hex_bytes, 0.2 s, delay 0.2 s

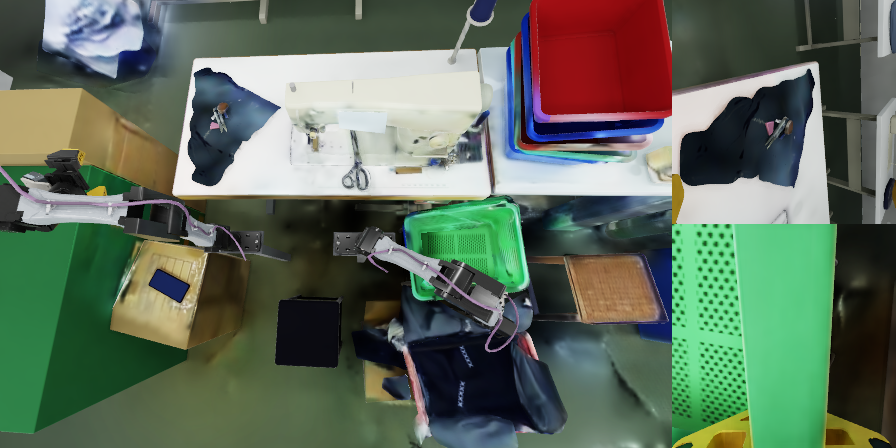R 419 1090 -44, 23 91 34, 15 32 -94, 11. L -679 625 266, -12 58 81, 13 -80 59, 93. Camera 952, -7 98 19, 100 7 0

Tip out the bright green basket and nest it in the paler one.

7FD7F77FE8067FF80DFFF800800800800800800000
